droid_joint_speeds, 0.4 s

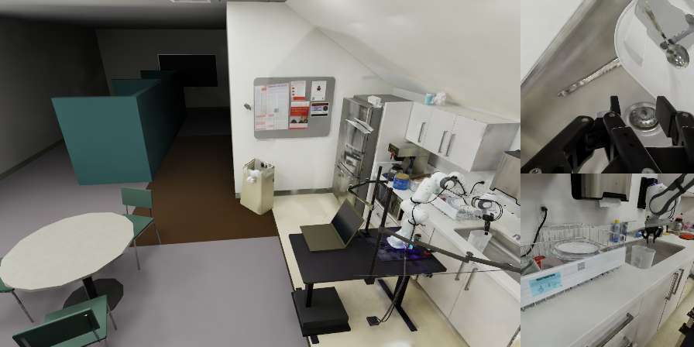R joints 8 17 -20 -115 -12 134 43, 594 -159 250, 0 -25 -97, 73 66 -17, 40. Camera -1537 -1760 1689, 11 90 -43, 99 -13 0

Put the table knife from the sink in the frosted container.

[-0.22, -0.04, 0.13, -0.03, 0.27, 0.03, -1.00, 0.55]
